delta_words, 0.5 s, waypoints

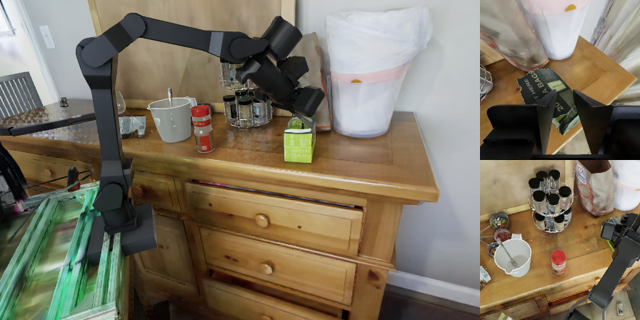R 136 222 669, 60 69 39, 54 1 -84, 28. Camera 347, -4 46 89, 100 9 0

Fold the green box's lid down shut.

R left 7 down 9 away 5 tipaway 0 open 1
